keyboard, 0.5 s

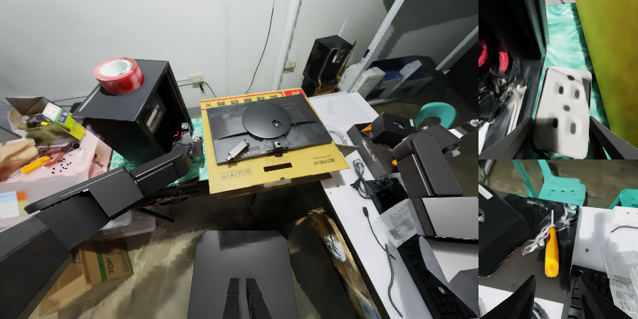R 627 433 275, 69 69 22, 32 -2 -95, 41. L -207 585 399, -5 71 71, 100 1 6, 54. Base. Camera 626, 0 87 49, 100 -1 0

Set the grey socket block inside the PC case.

L> a2 r3 s1 x41
